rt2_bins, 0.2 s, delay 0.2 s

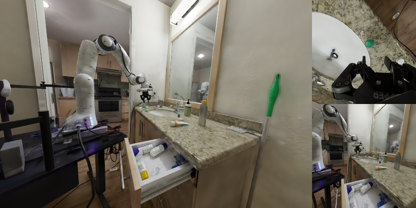R 104 574 106, 4 15 -99, -97 -25 -7, 55. Camera 829 -219 232, -58 80 -13, 80 59 5

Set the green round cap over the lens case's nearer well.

0 133 127 113 122 127 144 93
